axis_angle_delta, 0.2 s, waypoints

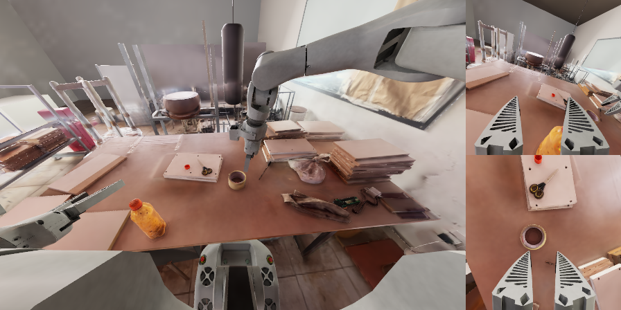R 363 -44 131, 15 4 -99, 96 -25 13, 64. L 127 413 243, 94 -1 -35, 10 -94 32, 119. Base. Camera -107 25 566, 78 0 -63, 0 -100 0

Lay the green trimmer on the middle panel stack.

right position: -1.0 -3.0 -0.2; rotation: -0.45 0.40 0.80 3.3; gripper: 6.6
left position: 0.0 0.0 0.0; gripper: 12.0
base: 0.0 0.0 0.0
